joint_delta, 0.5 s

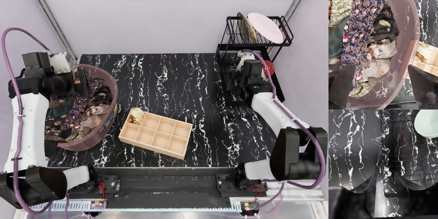R joints 0 80 53 -6 2 1, 403 -304 170, 84 -2 -55, -3 -100 0, 31. L joints 12 70 76 -56 14 3, 295 331 258, 66 -11 -74, 1 -99 15, 87. Camera -138 0 855, 51 1 -86, -1 -100 -1

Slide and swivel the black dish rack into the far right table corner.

R500369412435493501501
